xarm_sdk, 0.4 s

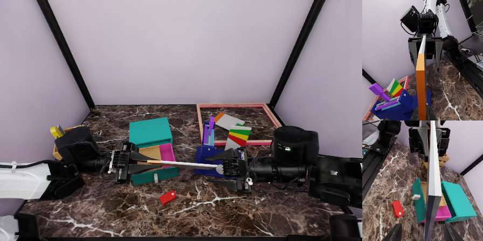R 136 -73 222, 19 94 -30, 86 -2 50, 46. L 143 66 237, -5 -100 1, -87 4 -50, 5. Camera -89 1 581, 76 1 -65, 0 -100 -1
right.set_servo_cartesian([136.2, -73.4, 222.3, 120.4, -54.2, 143.1])
right.set_gripper_position(434)
left.set_servo_cartesian([143.4, 65.8, 237.4, -89.4, -60.2, 176.6])
left.set_gripper_position(44)

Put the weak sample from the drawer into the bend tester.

right.set_servo_cartesian([143.9, -64.6, 222.7, 118.3, -55.5, 141.4])
left.set_gripper_position(3)
